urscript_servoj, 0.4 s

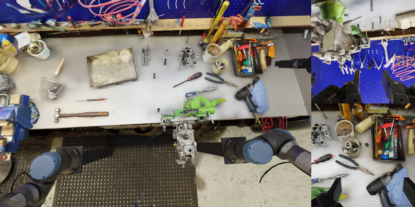R joints -72 -53 -112 -76 82 14, 371 -574 424, 51 2 -86, 3 -100 -1, 88. L joints -207 -98 -96 -103 160 61, -115 34 362, 91 -28 -30, 30 95 2, 34. Camera 74 10 985, 25 -4 -97, -6 -100 2
servoj([-1.2482, -0.9203, -1.9522, -1.3280, 1.4352, 0.2513]) # right
rq_move(0) # right
servoj([-3.6097, -1.7112, -1.6778, -1.8050, 2.7911, 1.0613]) # left
rq_move(155) # left

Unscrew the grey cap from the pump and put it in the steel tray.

servoj([-3.5630, -1.8943, -1.4406, -2.1074, 2.8110, 0.9235]) # left
rq_move(157) # left
